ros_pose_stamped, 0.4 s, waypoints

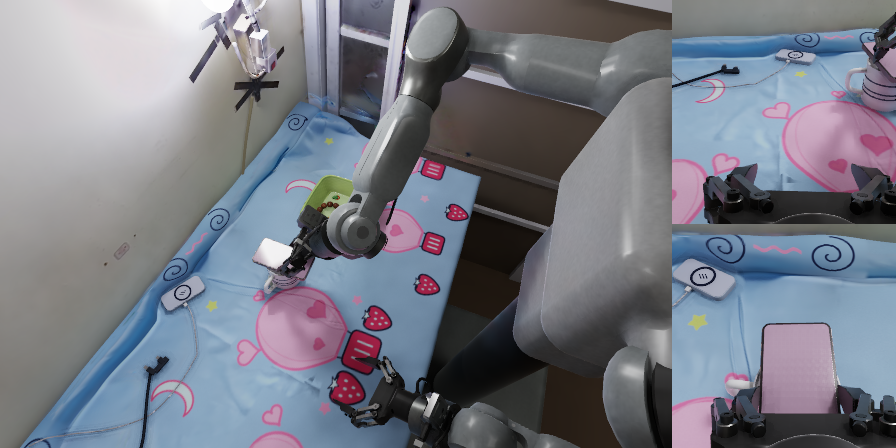R 543 2 100, 56 0 -83, 0 -100 0, 72. L 302 211 129, 82 -12 -57, -15 -99 0, 89. Camera 266 370 979, 19 -49 -85, -93 -37 1
right_pose: {position: {x: 0.5430, y: 0.0022, z: 0.0999}, orientation: {x: -0.957, y: 0.003, z: -0.291, w: 0.001}}
right_gripper: {position: 0.0717}
left_pose: {position: {x: 0.3024, y: 0.2106, z: 0.1286}, orientation: {x: 0.882, y: -0.066, z: 0.465, w: 0.033}}
left_gripper: {position: 0.0894}

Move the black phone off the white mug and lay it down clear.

right_pose: {position: {x: 0.5431, y: 0.0029, z: 0.1216}, orientation: {x: -0.957, y: 0.003, z: -0.290, w: 0.001}}
right_gripper: {position: 0.0548}
